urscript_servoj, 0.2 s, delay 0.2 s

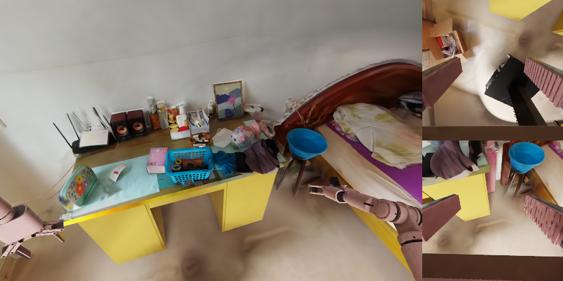R joints -101 83 116 -96 31 45 -15, 577 -459 143, 73 0 -68, 0 -100 0, 81. L joints -70 -46 99 -141 -43 97 -85, 309 511 221, 0 0 -100, 52 -86 0, 81. Torso joints 270. Base. Camera 58 -1 869, 75 0 -66, -1 -100 -1
servoj([-1.7691, 1.4472, 2.0174, -1.6837, 0.5454, 0.7826, -0.2612]) # right
rq_move(0) # right
servoj([-1.2272, -0.7985, 1.7322, -2.4530, -0.7549, 1.6885, -1.4810]) # left
rq_move(0) # left
set_torso([0.270])
set_base([0.000, 0.000, 0.0000])

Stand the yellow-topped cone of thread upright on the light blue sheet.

set_base([0.019, -0.006, -0.0308])
